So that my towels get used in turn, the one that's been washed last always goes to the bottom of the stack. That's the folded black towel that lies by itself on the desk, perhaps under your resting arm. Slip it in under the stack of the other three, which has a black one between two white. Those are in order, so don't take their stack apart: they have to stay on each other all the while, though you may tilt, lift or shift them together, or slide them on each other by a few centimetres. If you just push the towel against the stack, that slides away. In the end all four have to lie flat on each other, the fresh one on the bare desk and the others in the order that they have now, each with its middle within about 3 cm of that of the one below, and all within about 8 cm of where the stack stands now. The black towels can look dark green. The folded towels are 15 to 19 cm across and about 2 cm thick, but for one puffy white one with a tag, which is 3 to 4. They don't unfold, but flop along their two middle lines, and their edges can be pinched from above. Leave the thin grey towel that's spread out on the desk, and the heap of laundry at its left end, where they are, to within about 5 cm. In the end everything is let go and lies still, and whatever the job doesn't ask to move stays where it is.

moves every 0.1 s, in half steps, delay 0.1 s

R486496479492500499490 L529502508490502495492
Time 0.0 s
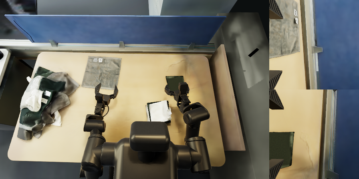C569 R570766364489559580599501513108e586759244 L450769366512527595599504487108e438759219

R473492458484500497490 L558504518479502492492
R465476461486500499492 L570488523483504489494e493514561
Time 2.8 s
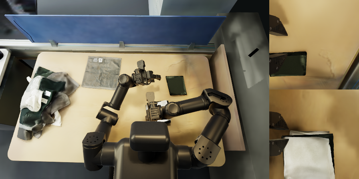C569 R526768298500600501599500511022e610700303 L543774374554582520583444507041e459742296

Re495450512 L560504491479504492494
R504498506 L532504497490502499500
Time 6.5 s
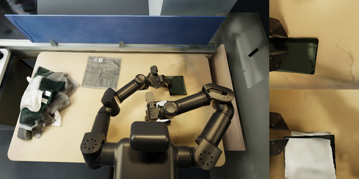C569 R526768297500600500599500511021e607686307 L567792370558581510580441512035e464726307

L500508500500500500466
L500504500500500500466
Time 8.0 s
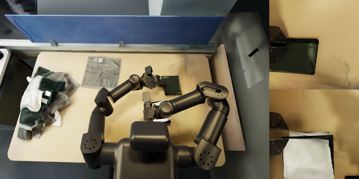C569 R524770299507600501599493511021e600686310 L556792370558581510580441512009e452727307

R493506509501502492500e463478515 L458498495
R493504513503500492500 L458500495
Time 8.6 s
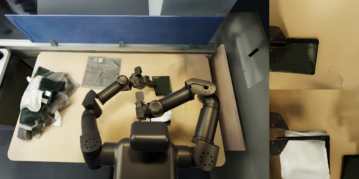C569 R521772301520598502597480511021e587684315 L538792369559580510579440512009e436729304

R493508509501502490500 L443496492
R491508509501500488500e456494507 L424502498500500498492
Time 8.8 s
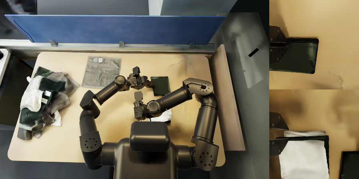C569 R521772302523597503597477510021e584684316 L533792368559580510579440512009e432729303

R495506508499500492500e468492504 L454498498
R495504510501500492500 L454500496
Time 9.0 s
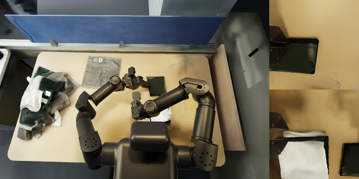C569 R520773302526596503596473511021e580683316 L526792368560579510579439512009e427728302

R495504510501500492500 L443498490
R492504507501500492500 L425500496500498498492
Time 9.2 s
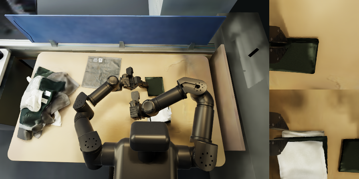C569 R519773303529596503595471511021e577683316 L522792367560579510578439511009e423728300

R496504506502502494500 L454498496
R502526502502500494500 L453500494
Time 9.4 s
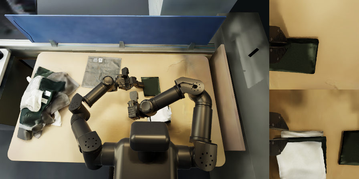C569 R519774304531595504594468511021e575683317 L515792367561579510578439512009e418727298

R508548501501500490500 L443498486
R510560499499500490500 L425500490500500498492
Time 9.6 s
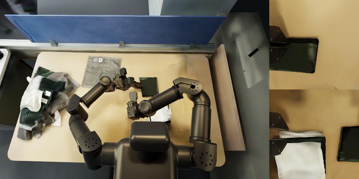C569 R519777304534594504593466510021e573684317 L510792366561579510578438511009e415726296

R506540502500502494500e490534499 L455498493e476502480
R510530499500502494500e496530498 L453500492e476504478
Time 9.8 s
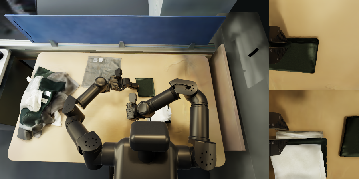C569 R520782304537593504592463510021e570687317 L503792365562578510577438511009e411726294

R510530499500500494500 L442500482
R512534501500500494500 L424502482
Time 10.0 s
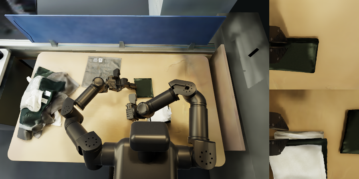C569 R520785304538592504592462510021e570690317 L499792363562578509577437511009e408726292

R508524501 L455500487
R506518500 L458500481500500498492
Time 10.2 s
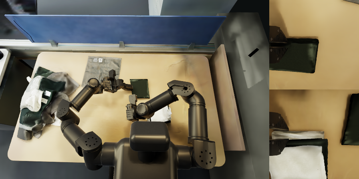C569 R522788304540592504591460510021e569692317 L492792362562578510577437511009e404724289

R504514502 L456498473
R506514502 L446504476
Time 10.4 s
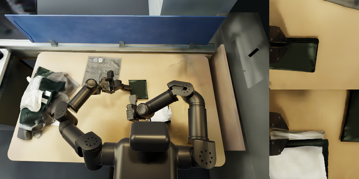C569 R522789304540592504591460510021e569692317 L488792360563577509576436511009e402723287

R506512502 L464500479
R504510502 L472500480
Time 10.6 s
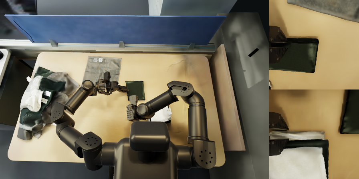C569 R522791304540592504591460510021e569693317 L483792357563577510576437511009e398722284

R502508502 L478500482
R502506502 L483500483
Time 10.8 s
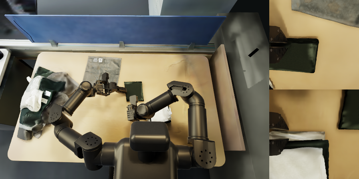C569 R523791304540592504591460510021e569693317 L480792356563577510576437511009e397721282

R502504502 L485500487500500498492
R502504502 L487500489
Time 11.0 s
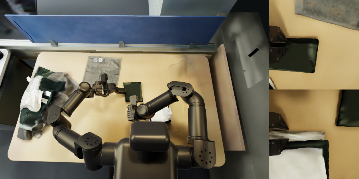C569 R523792304540592504591460510021e569694317 L479792354563577510576436511009e395720280

R502504502 L487500491
R502504502 L489498491
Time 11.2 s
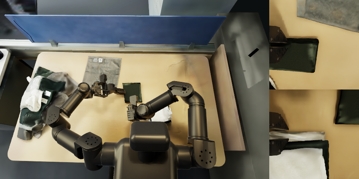C569 R523792304540592504591460510021e569694317 L477792353563577509576436511009e394720279

R502504502 L487500491
R502504502 L491500493
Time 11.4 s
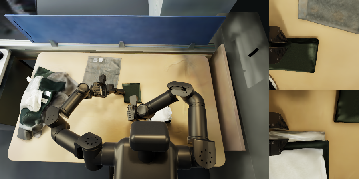C569 R523792304540592504591460510021e569694316 L476792352563577510576436511009e393720279

R500502502500500498479 L496500496
R500500502500500498479
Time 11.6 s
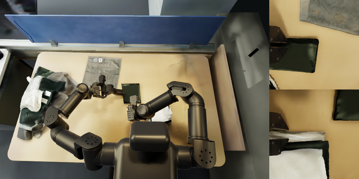C569 R523793304540591504591459510018e569694316 L475792352563577509576436511009e393719278

R498500500502500502486
R498500498500500502492
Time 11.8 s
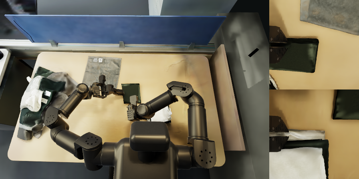C569 R523793304541591504591459510009e569694316 L475792352563577509576436511009e393719278

R498500498500500500491
R500500500500500500491
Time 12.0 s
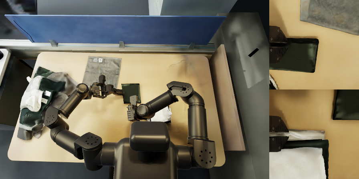C569 R523793304540591504591459510009e569694316 L475792352563577509576436511009e393719278

hold
hold
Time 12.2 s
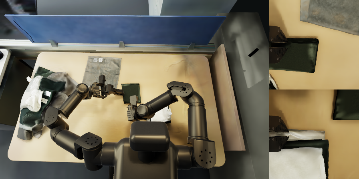C569 R523793304540591504591460510009e569694316 L475792351563577510576436511009e393719278

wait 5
R502490500 L492500471502500496492
R504480500500500502491 L483500443501500490492
